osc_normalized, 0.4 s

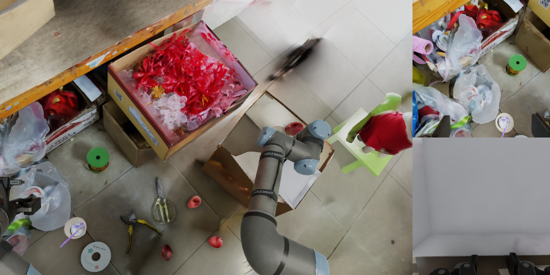R 562 -660 348, 0 0 -100, -66 75 1, 35. L 371 276 603, 48 0 -88, 1 -100 0, 87. Camera 157 17 1525, 38 -27 -89, -9 -96 25

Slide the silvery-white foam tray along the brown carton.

[-0.096, -0.111, -0.001, 0.000, 0.008, -0.085, 0.23, 0.000, 0.000, 0.000, 0.000, 0.000, 0.000, -0.99]
